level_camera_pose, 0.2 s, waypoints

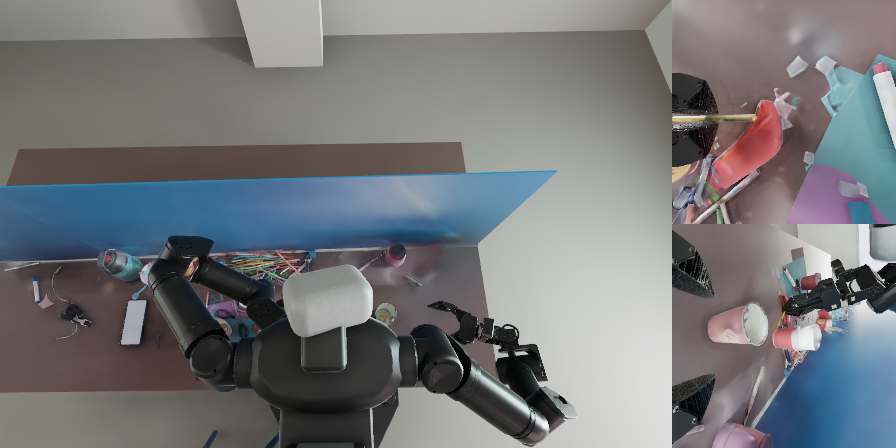R 281 1271 158, -91 31 28, 30 0 95, 77. L -112 1349 195, 20 96 21, -63 -4 78, 5. Camera 1380, -1 93 36, 100 1 0
R570818289409531528530500595077 L472837299520596521437496578005

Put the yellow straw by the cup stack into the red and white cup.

R570818289409531529530500595077 L466828296510599514434496575002
